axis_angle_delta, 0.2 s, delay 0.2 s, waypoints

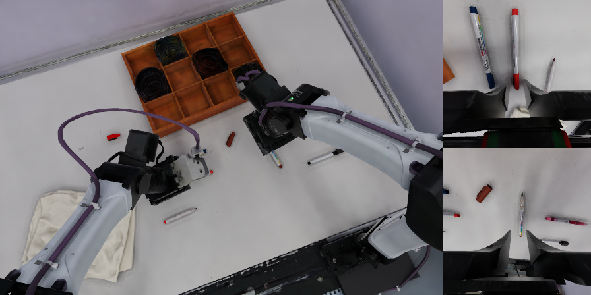R 308 -180 52, 19 4 -98, 18 -98 -1, 38. L 298 99 17, -1 -39 -92, -100 -2 2, 31. Camera 152 4 755, 26 -9 -96, -34 -94 0

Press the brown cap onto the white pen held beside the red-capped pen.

right position: 0.1 0.0 0.0; rotation: -0.17 -0.80 0.57 0.5; gripper: 3.8
left position: 0.9 -0.9 4.4; rotation: 0.05 -0.09 0.99 4.8; gripper: 3.2
